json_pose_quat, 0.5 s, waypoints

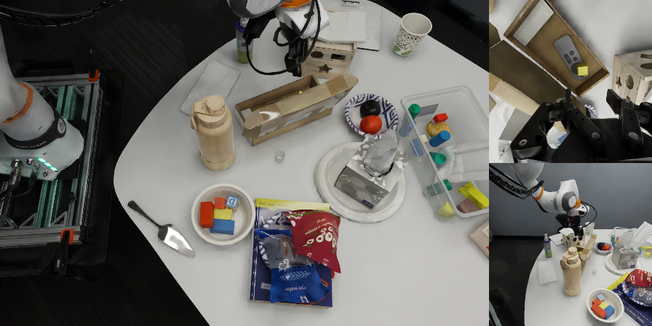R 645 139 182, 19 -2 -98, 37 93 5, 60. Camera 468 -476 909, 3 43 -90, 100 -6 0
{"arm": {"position": [0.645, 0.139, 0.182], "rotation": [0.098, 0.192, 0.977, 0.007], "gripper": 0.060}}

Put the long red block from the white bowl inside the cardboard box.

{"arm": {"position": [0.562, 0.036, 0.228], "rotation": [-0.006, 0.143, 0.990, -0.006], "gripper": 0.072}}
